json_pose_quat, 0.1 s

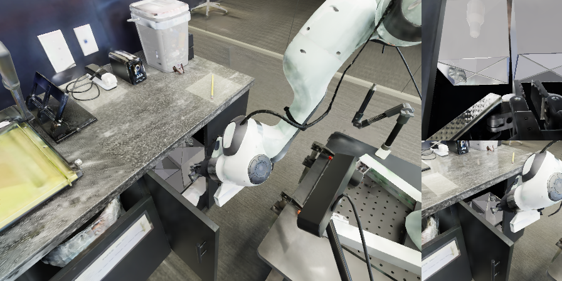R 650 217 255, 72 -7 -69, 10 100 0, 12. Camera 278 548 909, 46 -52 -72, -74 -67 0
{"arm": {"position": [0.650, 0.217, 0.255], "rotation": [0.393, 0.045, 0.918, -0.020], "gripper": 0.012}}

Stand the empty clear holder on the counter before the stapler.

{"arm": {"position": [0.688, 0.225, 0.232], "rotation": [0.420, 0.038, 0.907, -0.015]}}
